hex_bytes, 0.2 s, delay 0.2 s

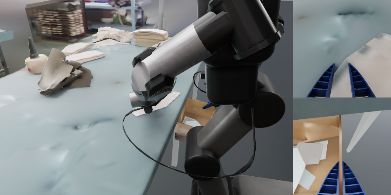R 338 690 1115, -54 76 36, 51 -5 86, 5. L 2 592 1024, 3 54 84, 100 -3 -1, 31. Camera 603, 0 49 87, 100 0 0

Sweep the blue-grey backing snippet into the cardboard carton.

800800800800800800FFF7B79997A37557EA864B3C
